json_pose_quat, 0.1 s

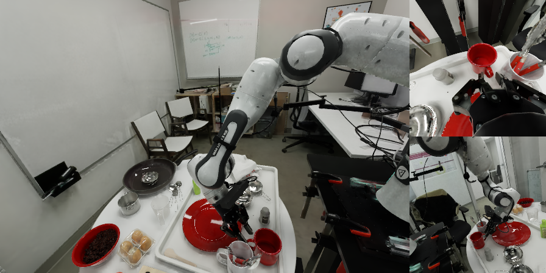R 431 69 68, -65 29 -70, 41 91 0, 40. Camera 424 463 669, 29 -85 -44, -95 -29 -8
{"arm": {"position": [0.431, 0.069, 0.068], "rotation": [0.381, -0.194, -0.900, -0.081], "gripper": 0.040}}

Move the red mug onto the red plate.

{"arm": {"position": [0.427, 0.072, 0.062], "rotation": [0.373, -0.203, -0.902, -0.084]}}
